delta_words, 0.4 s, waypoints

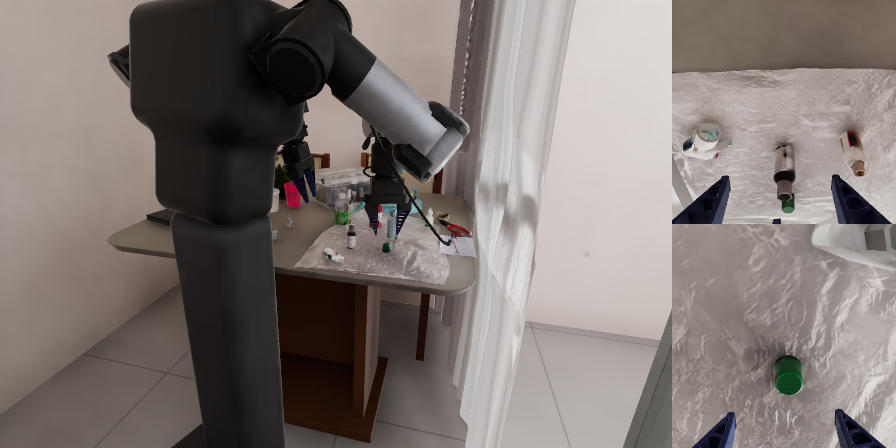R 136 382 970, -1 100 4, 100 0 8, 56. L -73 302 1028, 22 97 -6, 27 0 96, 58. Camera 442, 0 35 94, 100 0 0

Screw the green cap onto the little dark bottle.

R right 0 open 1 L right 81 down 91 near 22 tipnear 6 tipright 21 close 1
